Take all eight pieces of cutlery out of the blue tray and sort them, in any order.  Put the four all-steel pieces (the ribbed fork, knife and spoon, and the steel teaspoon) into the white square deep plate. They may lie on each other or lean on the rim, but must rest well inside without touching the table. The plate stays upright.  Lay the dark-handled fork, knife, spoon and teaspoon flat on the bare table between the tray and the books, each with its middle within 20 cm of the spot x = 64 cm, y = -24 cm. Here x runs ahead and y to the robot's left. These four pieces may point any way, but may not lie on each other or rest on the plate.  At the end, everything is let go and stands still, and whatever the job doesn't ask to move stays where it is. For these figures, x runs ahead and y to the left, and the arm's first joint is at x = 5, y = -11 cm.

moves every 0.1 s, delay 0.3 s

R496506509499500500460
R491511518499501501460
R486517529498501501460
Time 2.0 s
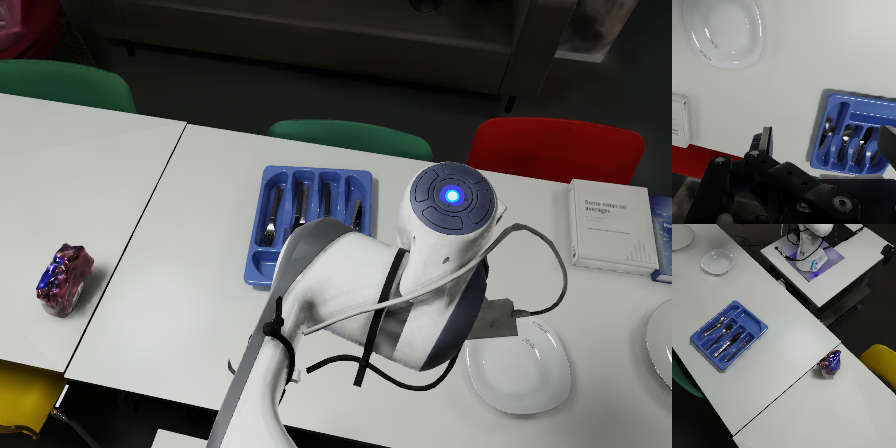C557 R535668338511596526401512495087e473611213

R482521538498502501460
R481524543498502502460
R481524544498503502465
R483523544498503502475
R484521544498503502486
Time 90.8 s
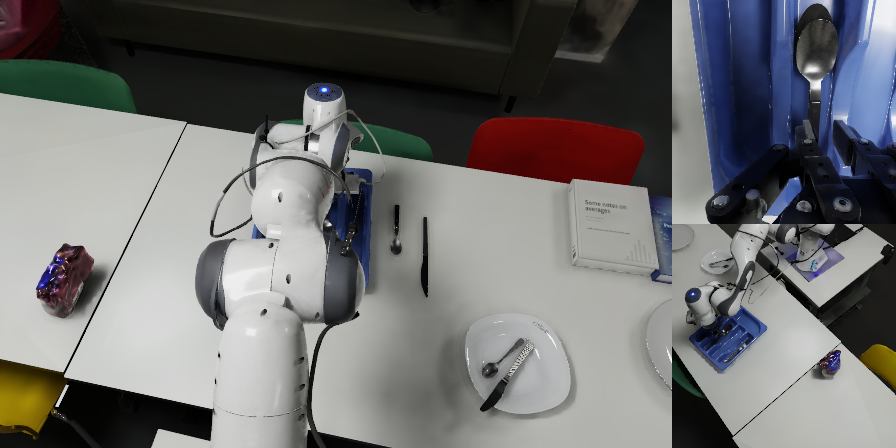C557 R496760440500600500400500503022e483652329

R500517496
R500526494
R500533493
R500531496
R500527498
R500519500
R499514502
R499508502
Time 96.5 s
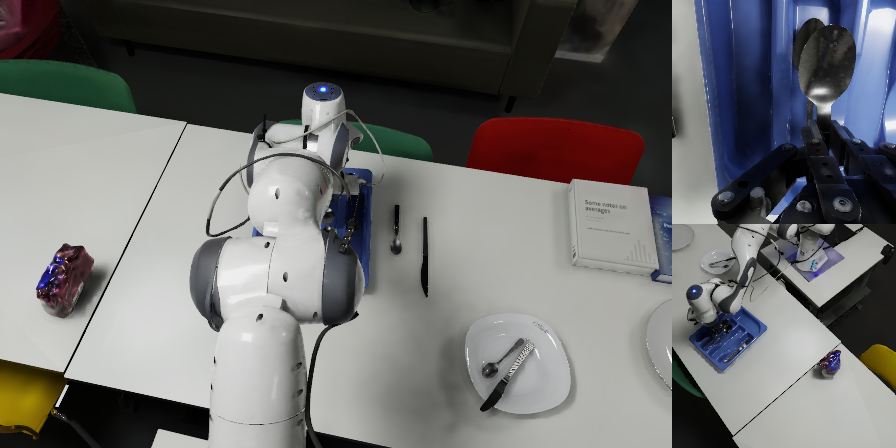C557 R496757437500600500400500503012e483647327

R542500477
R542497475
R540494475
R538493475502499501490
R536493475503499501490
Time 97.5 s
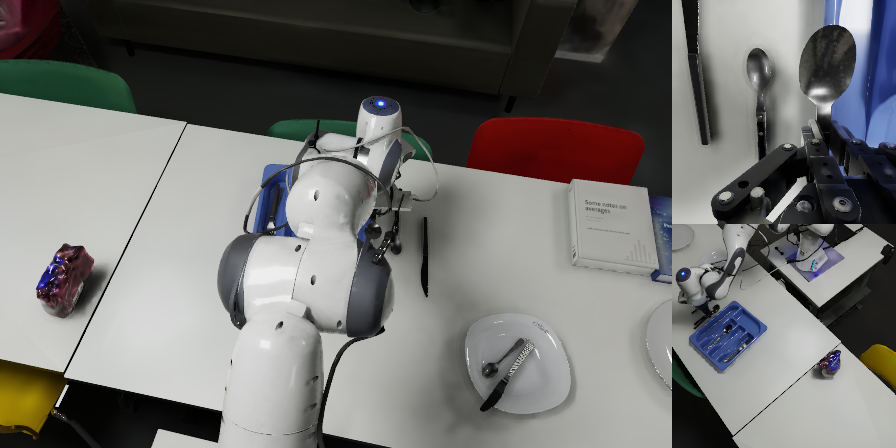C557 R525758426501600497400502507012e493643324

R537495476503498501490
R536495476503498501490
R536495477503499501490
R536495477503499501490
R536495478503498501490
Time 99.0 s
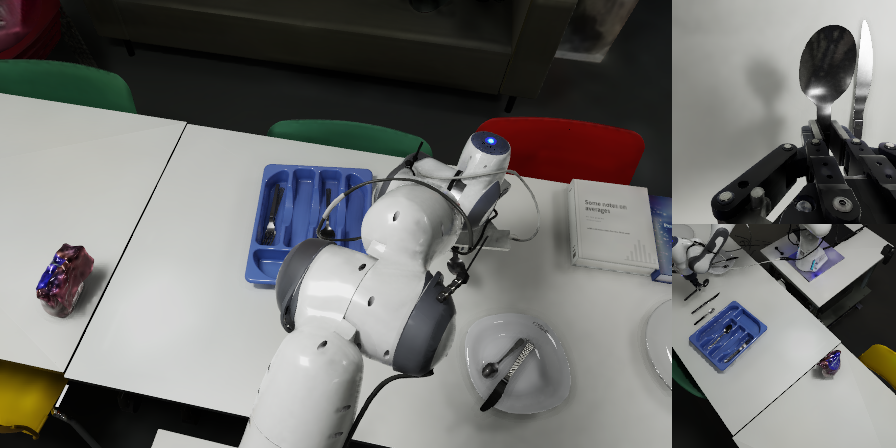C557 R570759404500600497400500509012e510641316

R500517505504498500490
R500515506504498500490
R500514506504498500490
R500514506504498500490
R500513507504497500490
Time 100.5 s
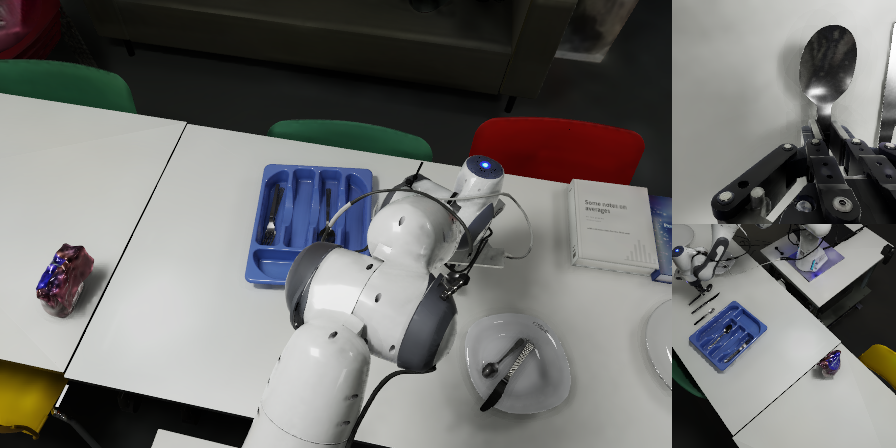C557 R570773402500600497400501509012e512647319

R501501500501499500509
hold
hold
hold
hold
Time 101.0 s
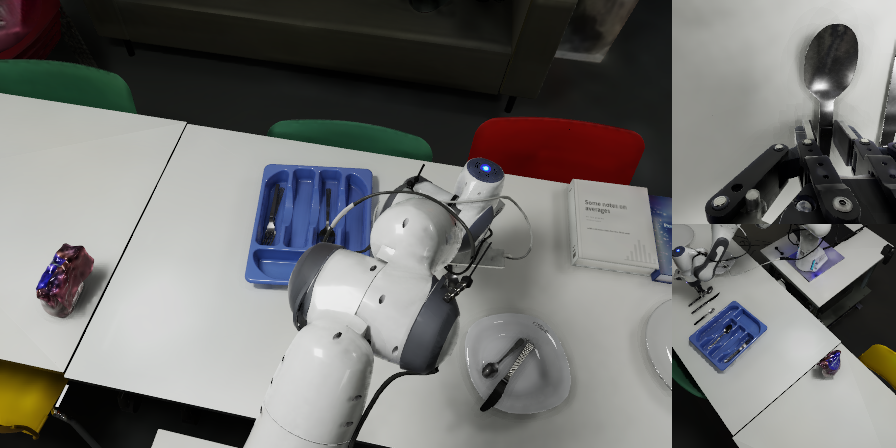C557 R571774404500600500400500507022e513648319

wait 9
R500487499
R500475499
R499461499
R497451497
R485452497
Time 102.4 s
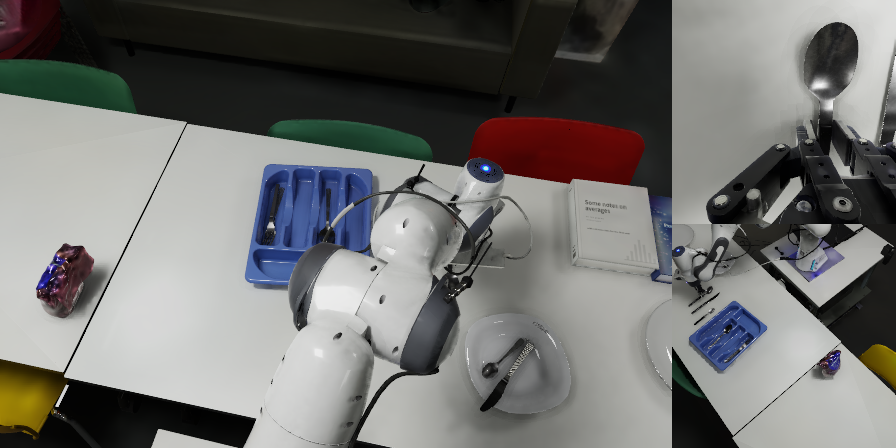C557 R571773404500600500400500507021e513647319

R474457498497501501500
R461472501497501501500
R454484504496502501500
R450494505496502501500
R451498506496503501500
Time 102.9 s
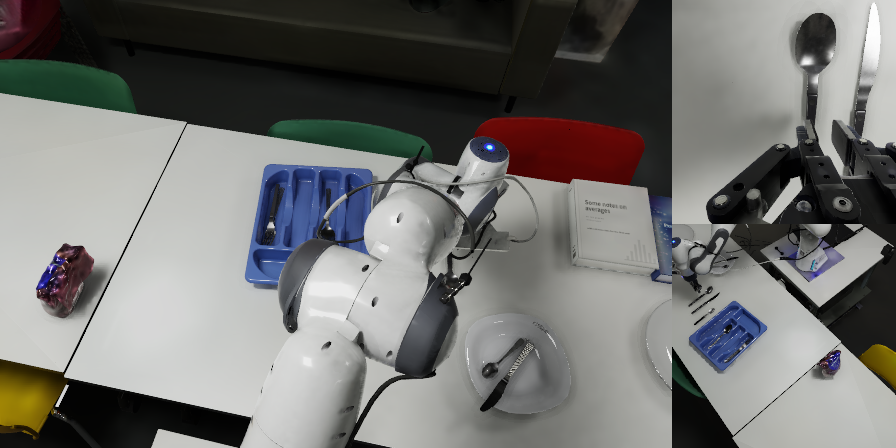C557 R568759407501600503400500506021e510640316

R452498506497503501500
R454496507498503500500
R455495508498503500500
R456495509498503500500
R456495510499503499500
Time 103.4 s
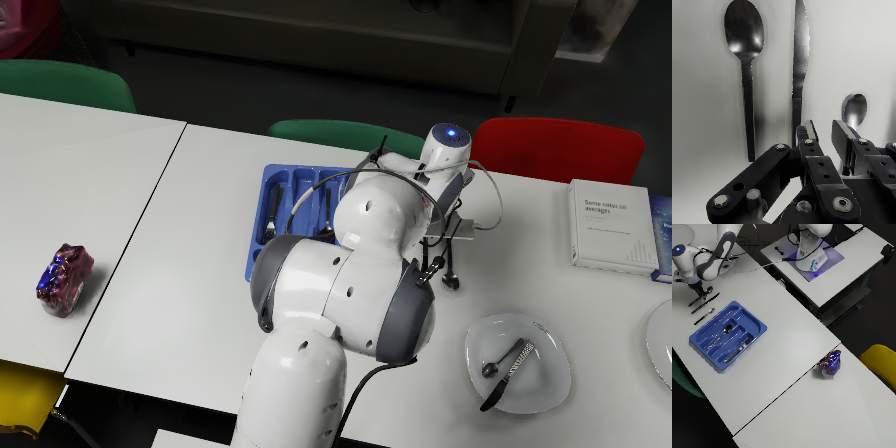C557 R550757412499600501400499505021e502637317

R456496510499503499500
R456497511499503499500
R456498512499503499500
R456499512499503499500
R457499512499503499500
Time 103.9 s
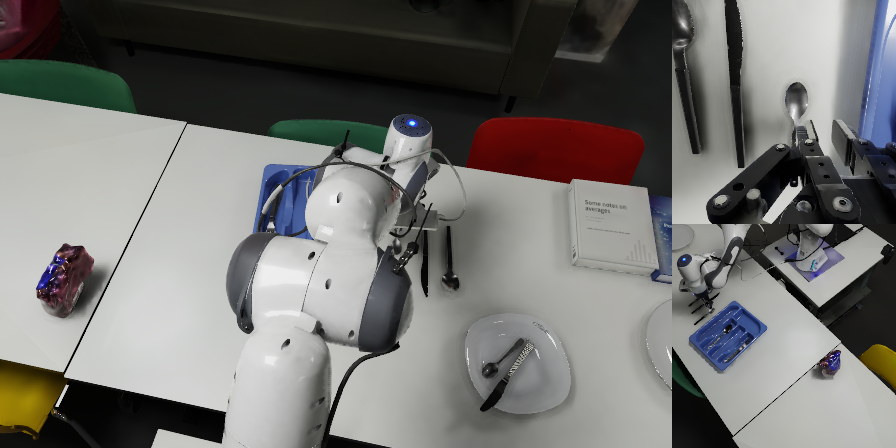C557 R532757417498600500400498506021e496636318

R457500513500503499500
R458500514500503499500
R458501515500503499500
R459501516500503499500
R459502518500503499500
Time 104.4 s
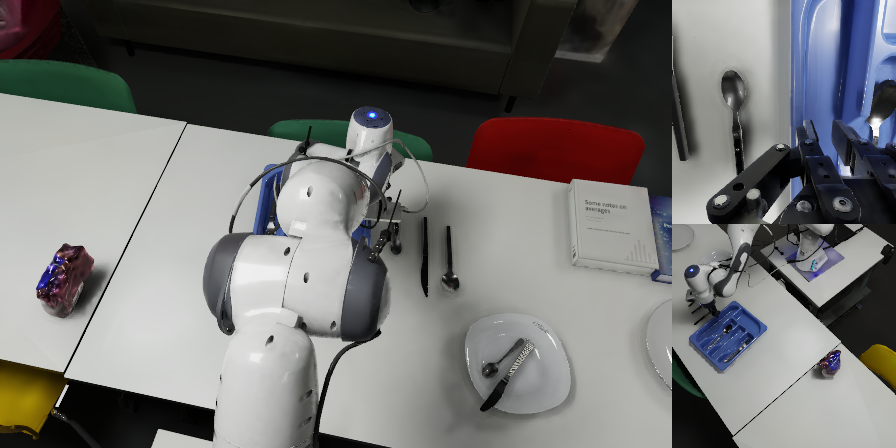C557 R514758422498600500400498506021e490636320

R459502520500503499500
R459504522500503499500
R459505523499503499500
R459507523499503499500
R459507523498503499500
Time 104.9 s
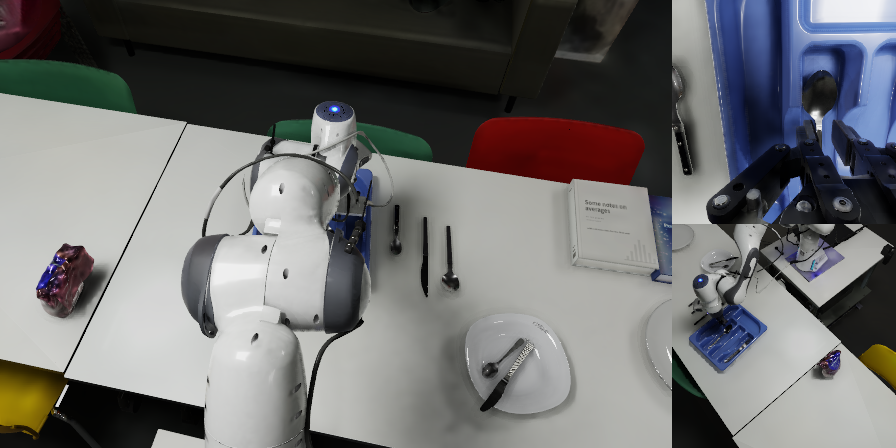C557 R497757425497600500400497506021e483636321

R459507522498503499500
R460506521498503499500
R472505517498503499500
R476505515497503499500
R479505514497503499500
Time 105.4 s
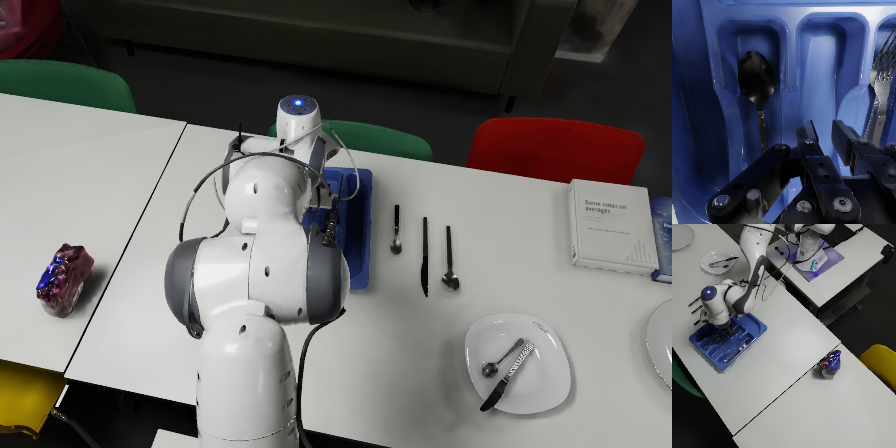C557 R480758432497600502400497506021e478640323

R480505513497503499500
R482505512498503499500
R484504511498503499500
R487504509498503499500
R490503508497503499500
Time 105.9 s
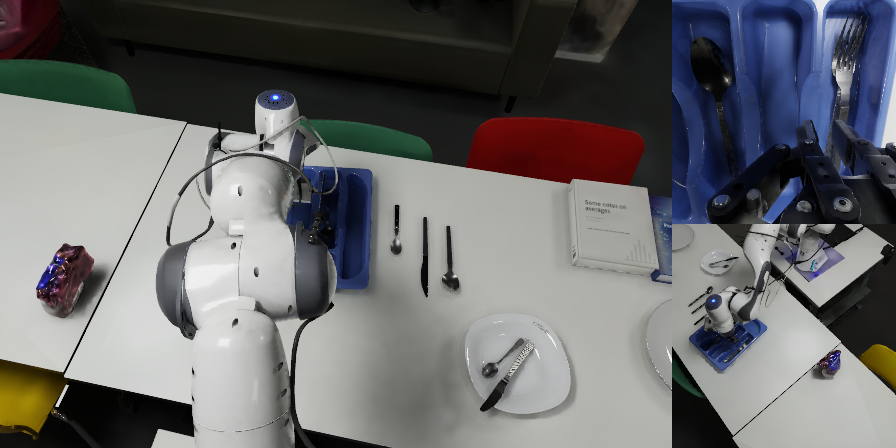C557 R469759435496600502400496507021e474644325

R491503507497503498500
R491503507497503498500
R491504507498502498500
R491504507498502499500
R494504506498503499500
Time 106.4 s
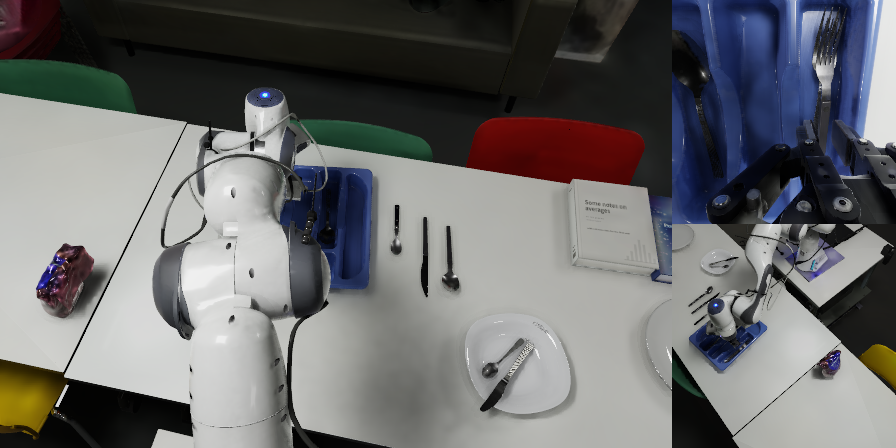C557 R464759437496600502400496507021e472646326

R497503505497503499500
R499503503497503499500
R500503503497503499500
R500503503498503499500
R500503503498502499500
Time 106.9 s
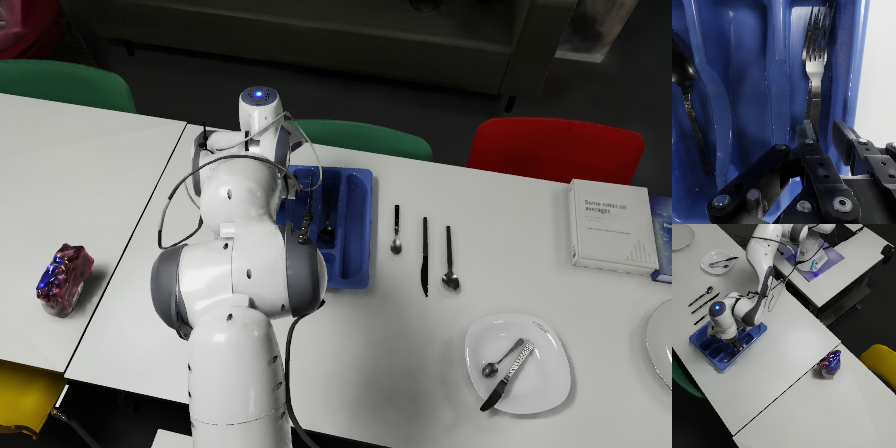C557 R462759438496600502400496507021e471647327

R500502504
R500501504
R499500503
R499499502
hold
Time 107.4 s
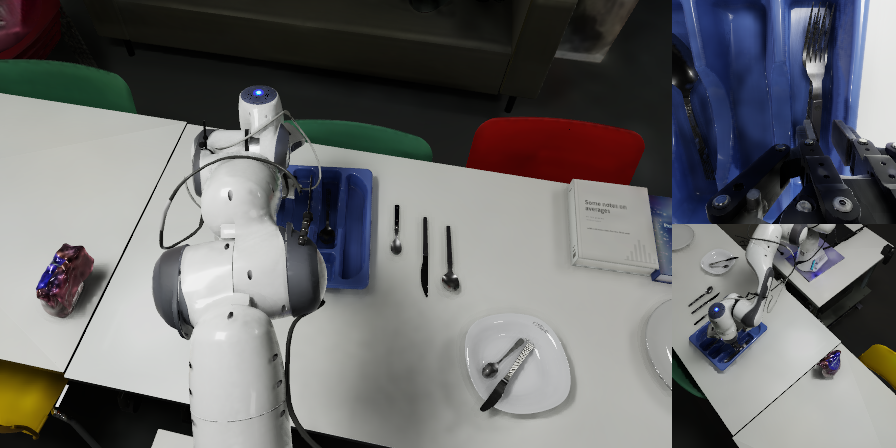C557 R462760438497600500400497509021e471649328

hold
hold
hold
hold
hold
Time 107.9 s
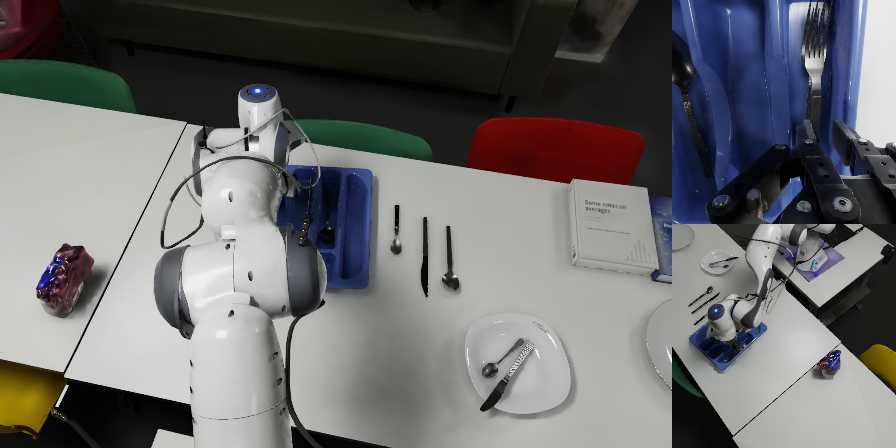C557 R462760439497600500400497509021e471650328

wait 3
R499503498500500501500
R499506497500499502500
R498508497500499503500
R498510497500499504500
R498511498501498505500
R499511499501498506500
R499509501502498505500
R499506503502498504500
R498504504503498504500
R497503504503498504500
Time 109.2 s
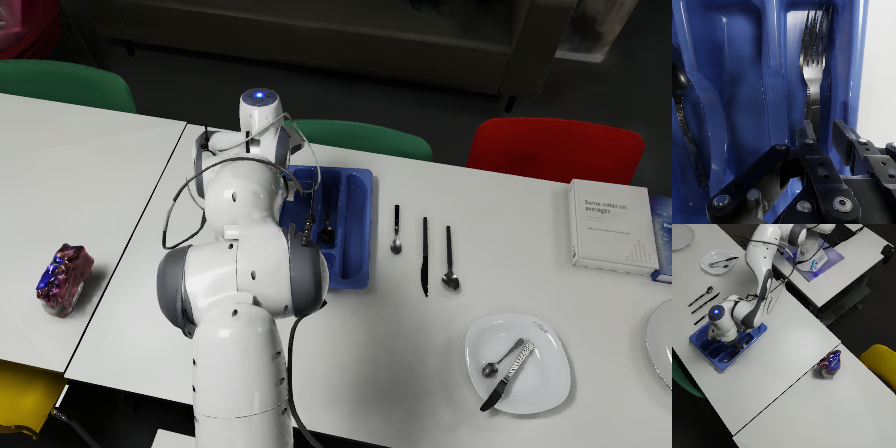C557 R461763438496600498400496509021e472651329

R498503504503498504500
R498503504503499504500
R500503503502499503500
R500502501
hold
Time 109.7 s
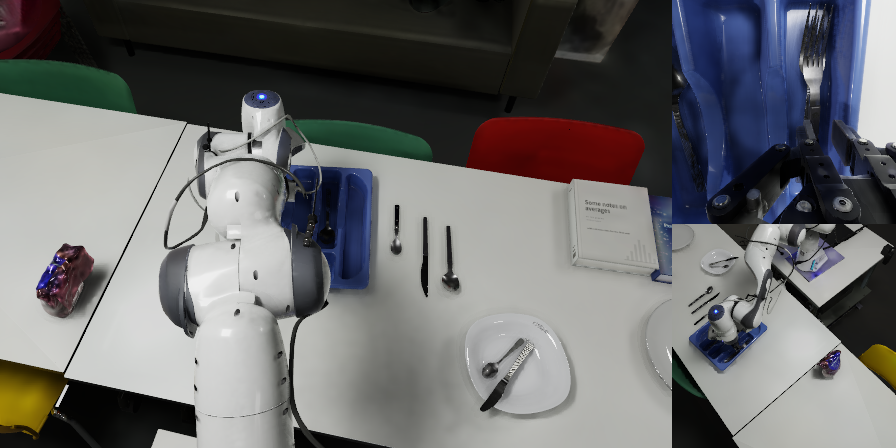C557 R461764438494600499400494508021e472651329

hold
hold
hold
hold
hold
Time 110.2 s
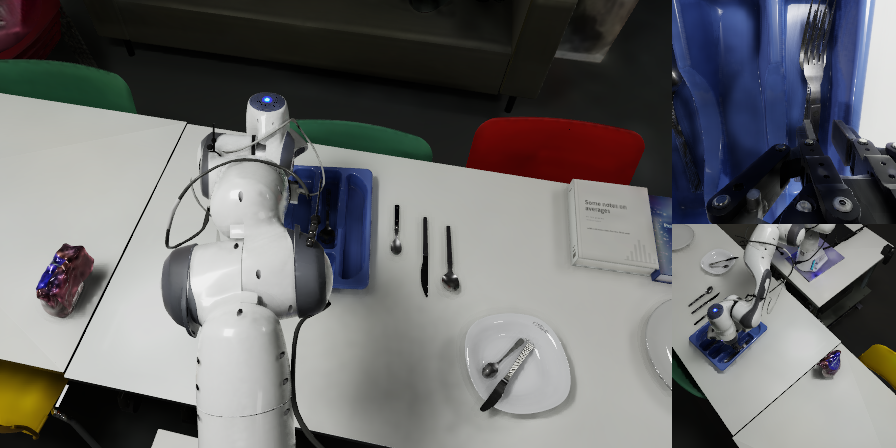C557 R461764438492600500401492507021e473651329

R500509498
R500518496
R499524496
R499526496
R499522498
R500518500
R500510501
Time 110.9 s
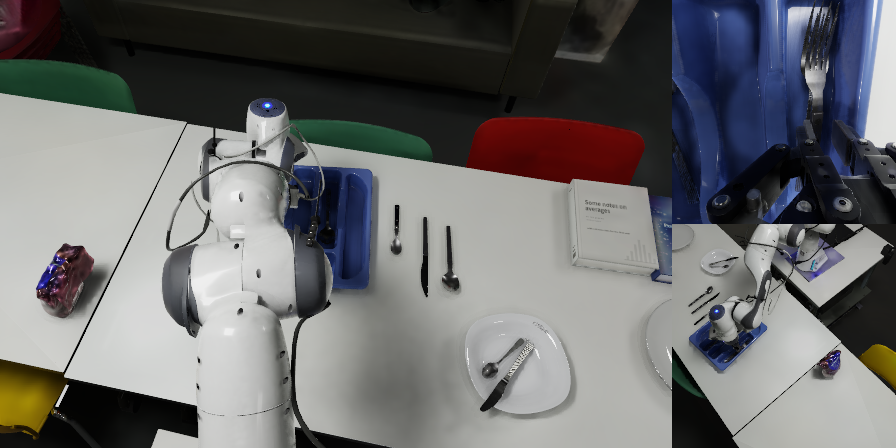C557 R461768437492600500401492507021e473652329

R499505502
R499501503
R499500503
R499500503
R499500503
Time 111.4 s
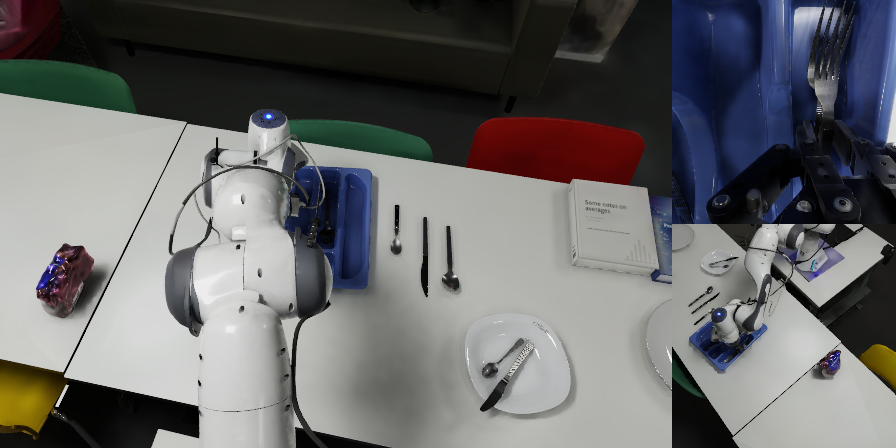C557 R461774436492600500401492507021e473655330

R499500503
R499500503
R499500503500500500480
R499501502500500500480
R499501501500500500483
R500502500500500500488
R500502500500500500488
R500502500500500500488
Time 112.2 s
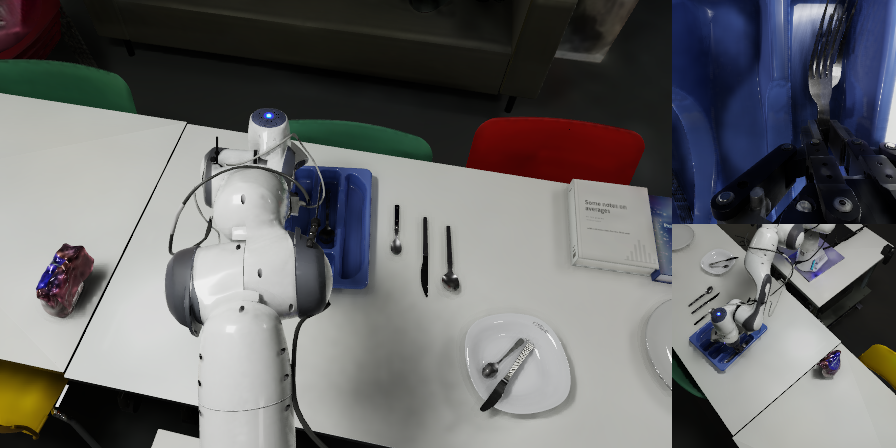C557 R461773437492600500401492507013e473655330

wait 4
R500499499
R500497499
R500488499
R500479499
R500467499
R500456498
R501451495
R501451492
R501462490
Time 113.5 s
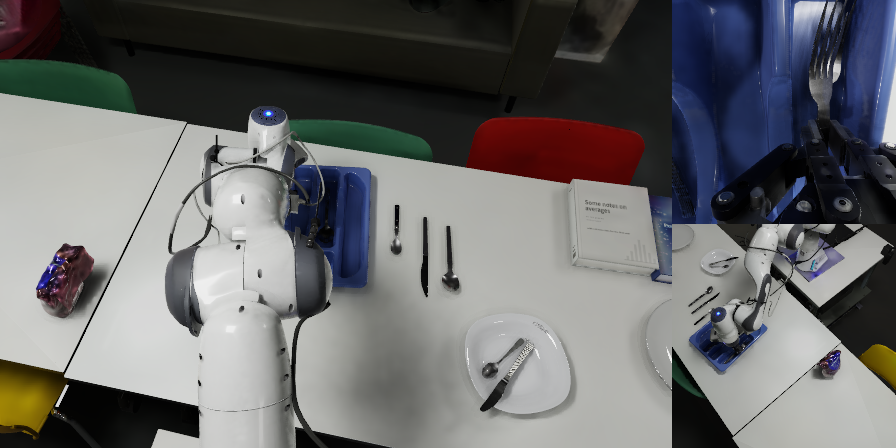C557 R461772438492600501401491507013e473655330

R502474488497500499490
R502484487497500499490
R503489487497501499490
R503490487497501499490
R504490487497501499490
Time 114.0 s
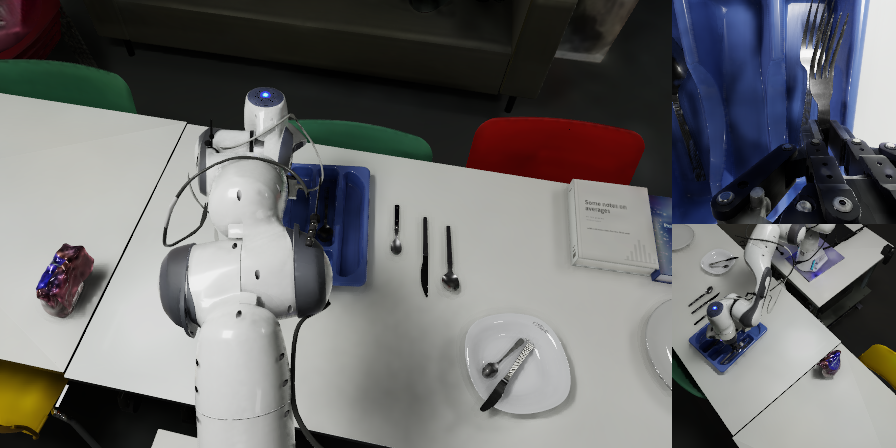C557 R460761440491600503401491506013e473649328

R504489488
R504490491
R503492494
R502496496
hold
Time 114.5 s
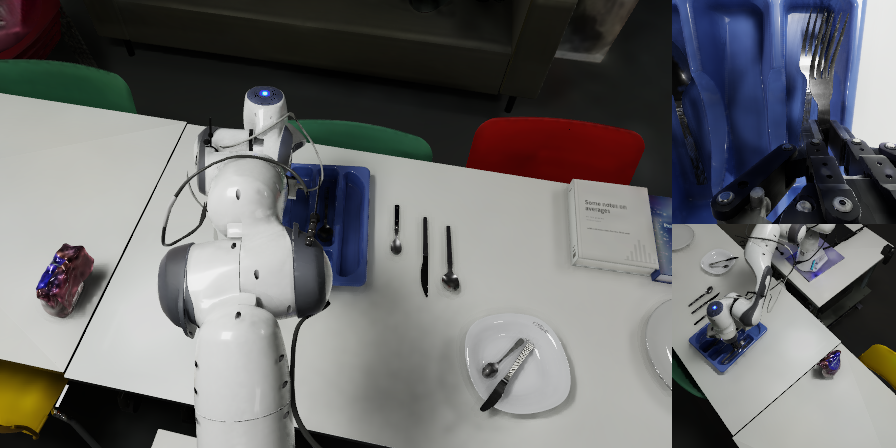C557 R460759438491600501401491506013e473648328

R500503500
R500503502
R500503503
R500502504
R500502504
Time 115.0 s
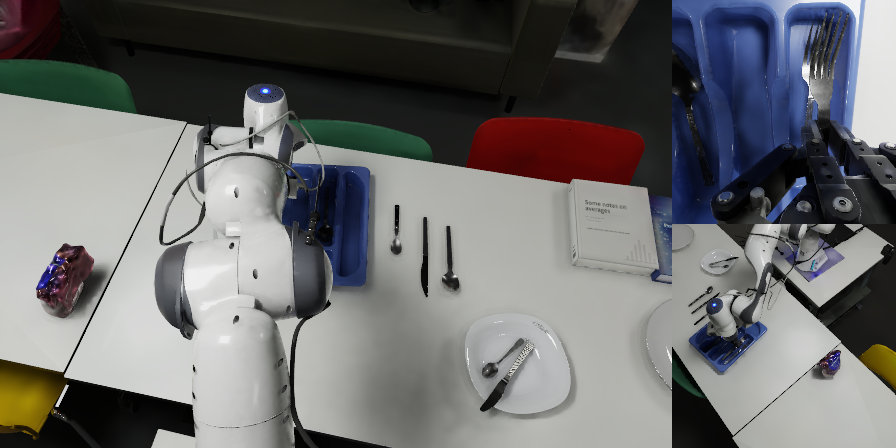C557 R461757436492600500401492507013e473645326

R500502504
R500502504
R500502504
R500502504
R509501497
R517501489
R527501480
R533499470500499499490
R536495464
R536491460
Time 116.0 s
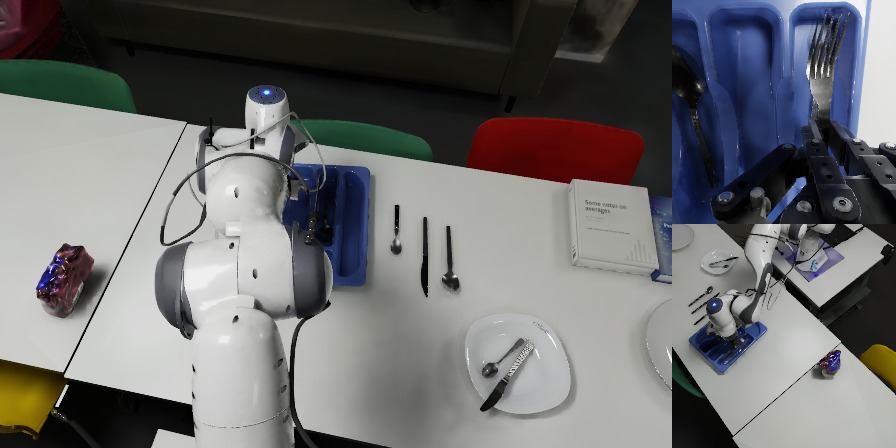C557 R463758436493600500401493508013e473645326

R535489458501497500490
R534489456501497500490
R533490455500496500490
R532491455500496500490
R532491456500496500490
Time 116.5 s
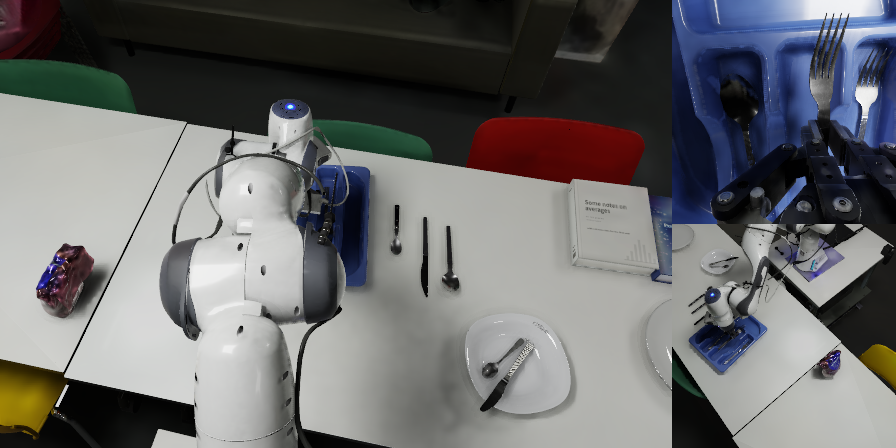C557 R477760427495600500401495510013e477638322

R532492457501497500490
R532492457501497500490
R532492458501496500490
R531491458501496500490
R531491459501496500490
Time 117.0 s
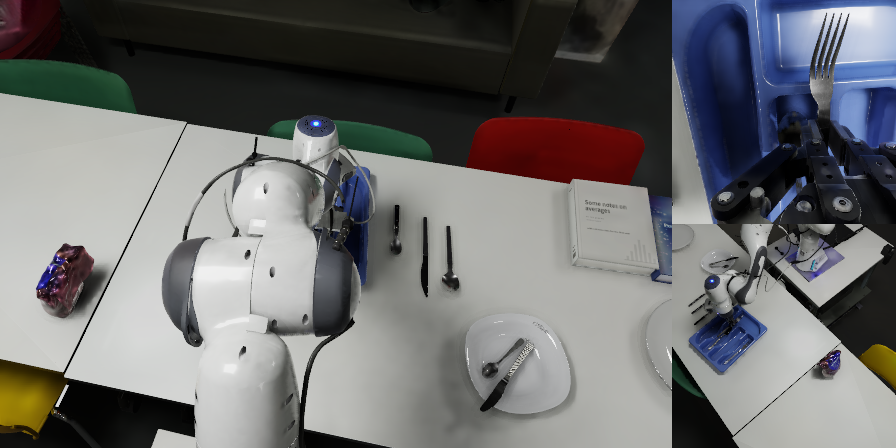C557 R490759415496600499401496510013e481630316

R531491459501496500490
R531491459501496500490
R531491460501496500490
R531491460501497500490
R530491460501497500490
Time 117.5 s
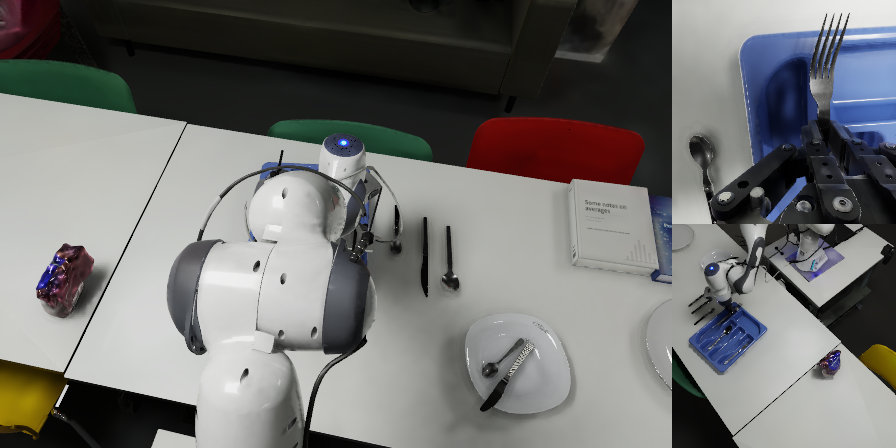C557 R504759403498600499401498510013e485624311

R530492461501496500490
R530492461502496500490
R530492462502496499490
R530492462502496499490
R530492462501496499490
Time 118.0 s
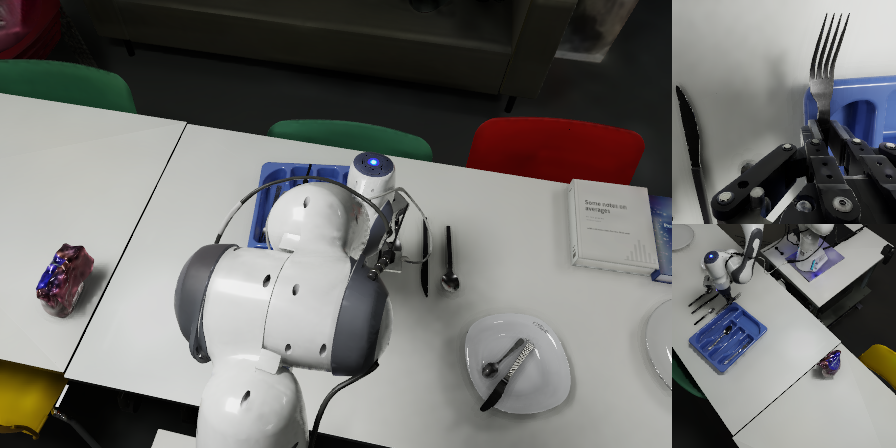C557 R518758392499600498401499511013e489620305

R528499464501496500490
R526507466501496500490
R516517475501496500490
R507523483502496500490
R501526491502496500490
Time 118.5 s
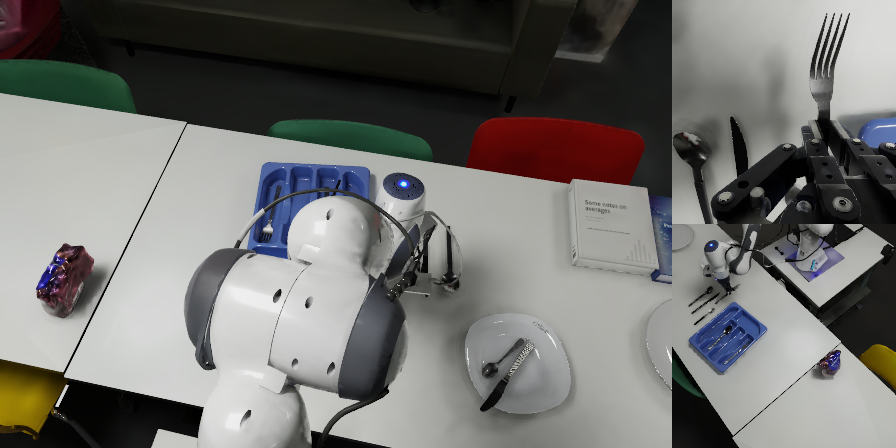C557 R531758380500600498401500511012e492617301

R498521497501496501490
R497520499501497501490
R497517501502497501490
R497515503502497501490
R497514503502497502490
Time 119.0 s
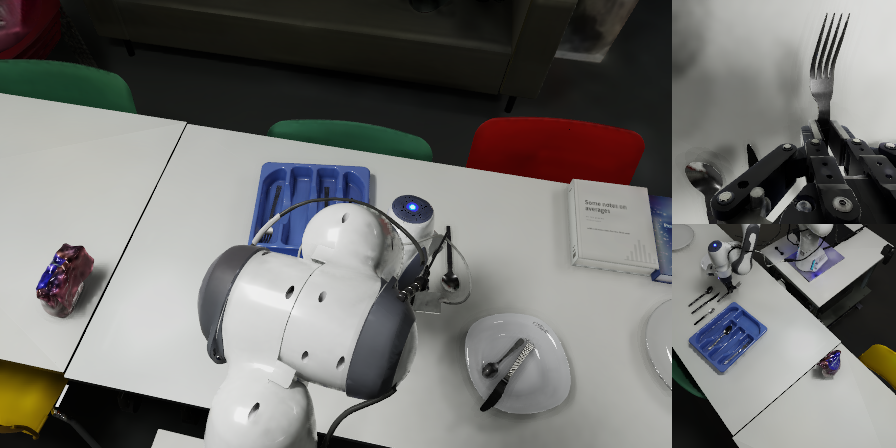C557 R535765374501600498401501510012e494618302

R497513503502497502490
R498512504502497502490
R498512504502498502490
R498512504502498502490
R498509505502498502490
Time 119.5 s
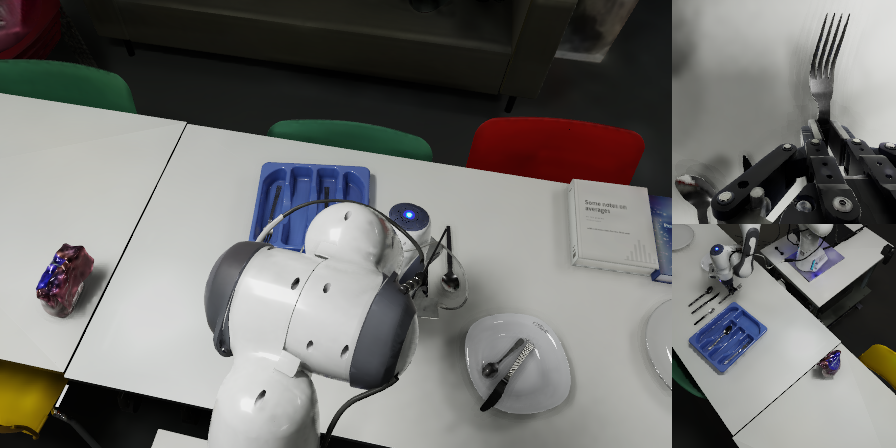C557 R534770374502600498400502509012e495621305

R498506505502498502490
R498504505502498502490
R498502505502498502490
R498502505502498502490
R498502505502498502490
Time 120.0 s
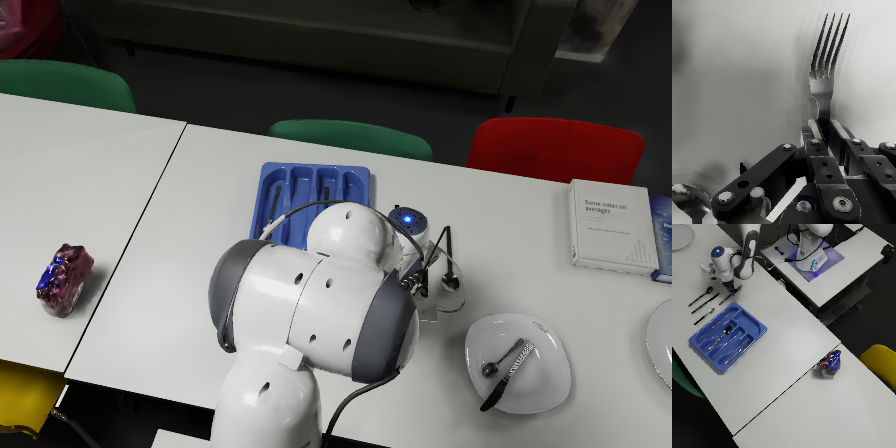C557 R534773373502600498400502509012e496622307

R499502504502498502514
R500502502501498502506
R500501501500499501506
hold
hold
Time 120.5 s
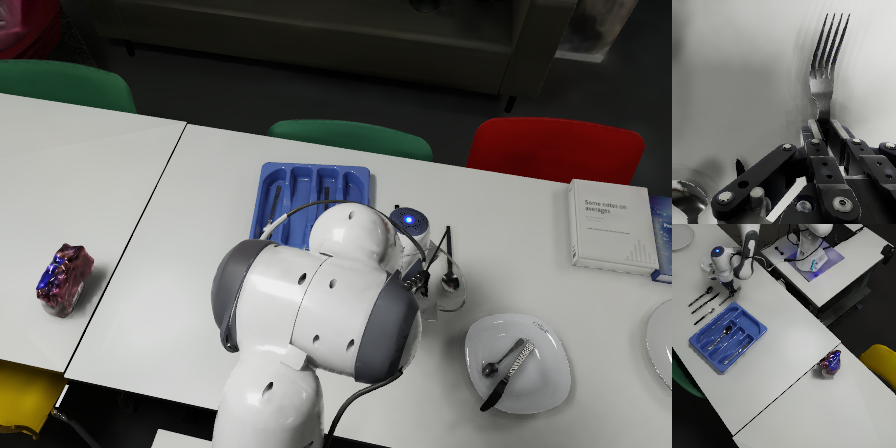C557 R534773375501600500400501508017e496623307

hold
hold
hold
hold
hold
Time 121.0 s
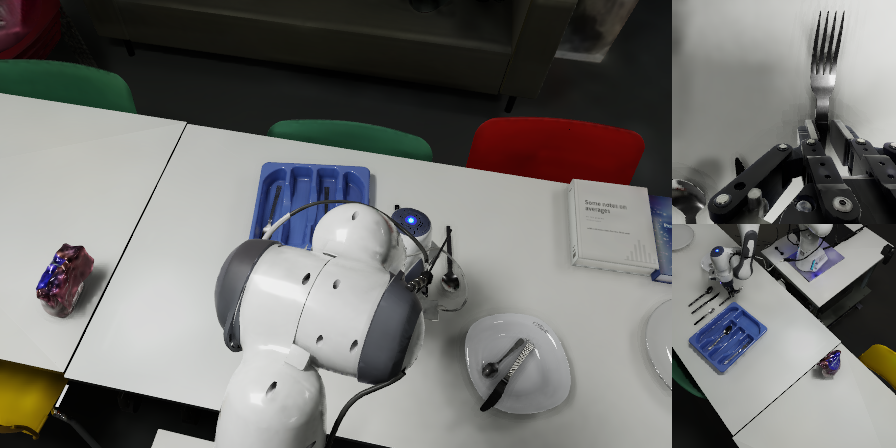C557 R534773375500600500400500507018e497623307

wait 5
R500489498
R500477499
R501463499
R500451499
R495448505
R490451511
R484465520
R481479527
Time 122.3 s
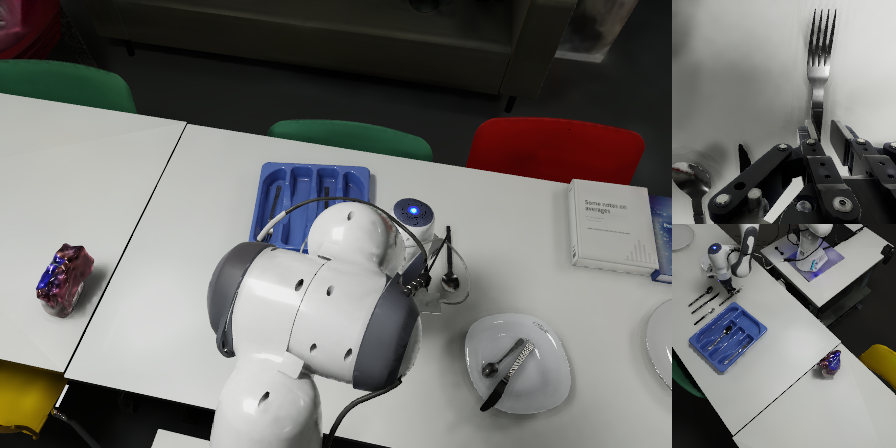C557 R534767377499600500400499507018e495620304

R479490532499500498500
R480497535
R481502538
R483505540
R484507541
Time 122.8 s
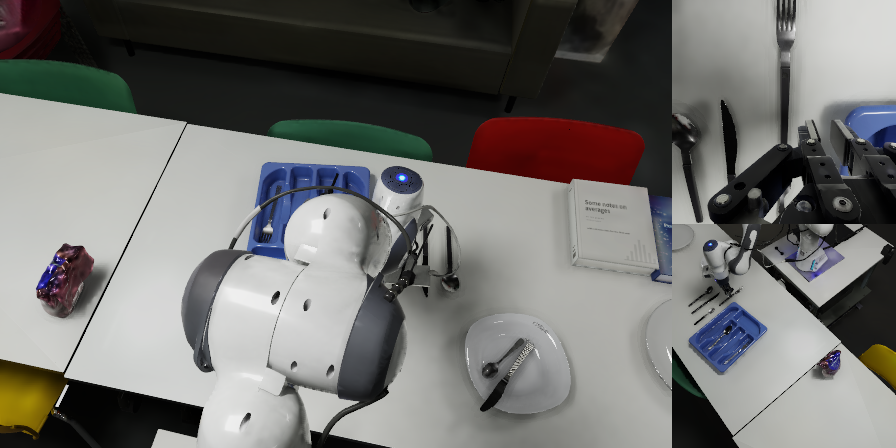C557 R526755386498600501400498506018e491617301

R484507542
R484507543499500498500
R483507543
R483507543
R484507544
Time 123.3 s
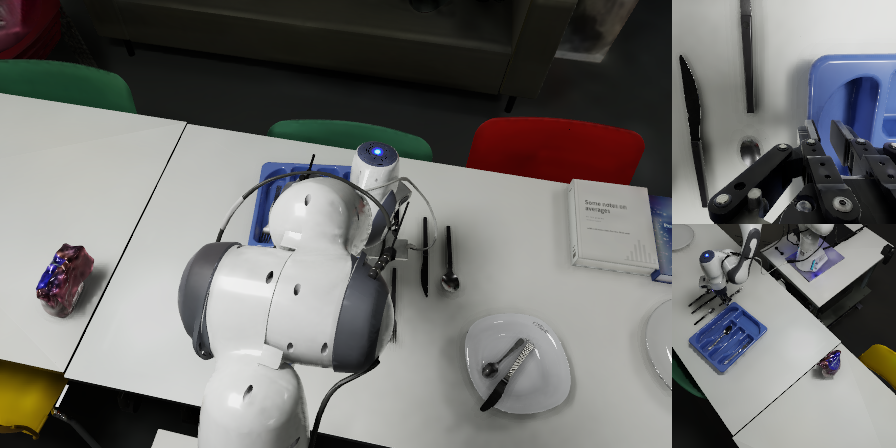C557 R518755398498600501400498505018e489621307

R484507544
R484507544
R484508545
R485508544499501498500
R492507533
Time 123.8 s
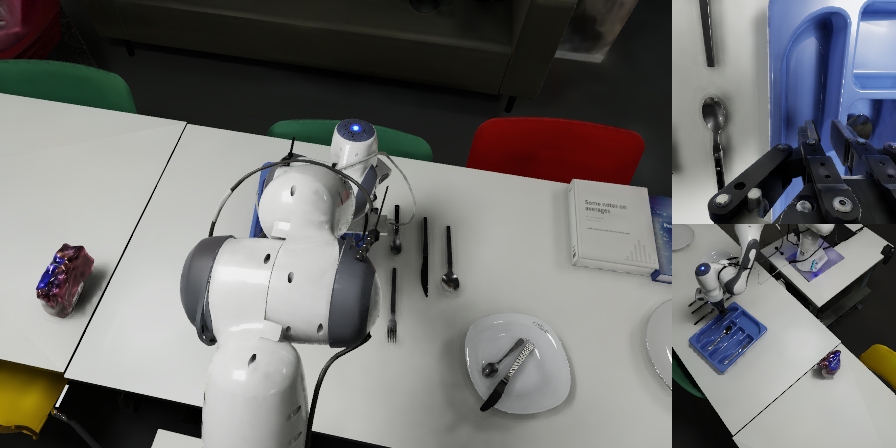C557 R508757415498600501400498503018e486630315

R494506530
R496505527499501497500
R496504526499501497500
R496504523500502497500
R497504520500502498500
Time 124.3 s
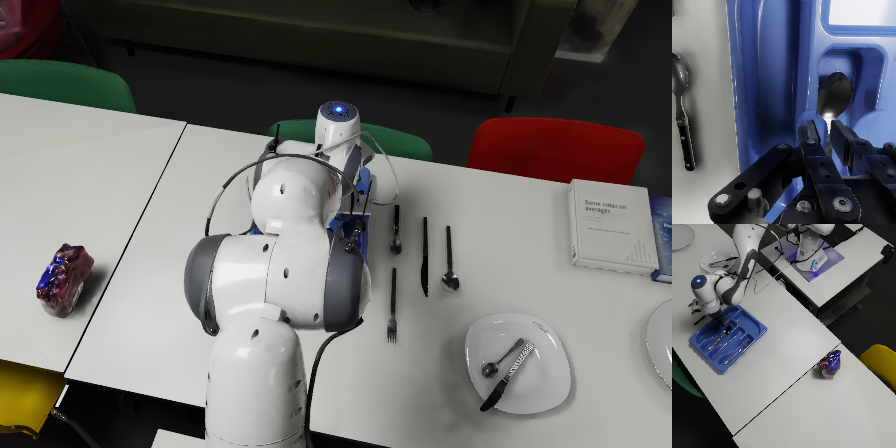C557 R500759427498600500400498503018e484638322

R499504517500502498500
R501503515
R502502513499502498500
R501502513499502498500
R501502513499502497500
